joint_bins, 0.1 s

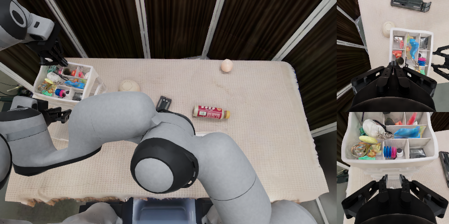R joints 33 63 57 -71 -87 97 67, 422 400 155, 57 -15 -81, -24 -97 0, 38. L joints 3 13 13 -108 -12 118 77, 588 379 255, 1 -13 -99, -98 19 -3, 1. Camera 141 -28 843, 37 -1 -93, -2 -100 0

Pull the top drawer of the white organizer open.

128 128 128 128 128 128 128 113 128 128 128 128 128 128 128 0
